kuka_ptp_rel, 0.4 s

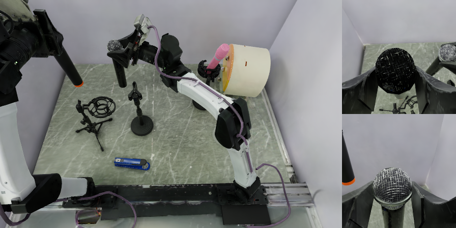R joints 40 125 116 29 -35 9, 417 180 400, 22 94 28, 97 -24 4, 52. L joints 1 78 126 -58 2 2, 322 309 520, 98 -1 -19, -1 -100 -3, 50. Camera -124 6 855, 52 -3 -85, -2 -100 2

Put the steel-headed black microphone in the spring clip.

R: PTP_REL {A1 -2.33, A2 1.10, A3 -2.03, A4 -2.93, A5 -0.94, A6 0.82}
R: GRIP(11.3)
L: PTP_REL {A1 -9.00, A2 -2.56, A3 -3.26, A4 0.45, A5 -4.01, A6 0.48}
L: GRIP(7.1)
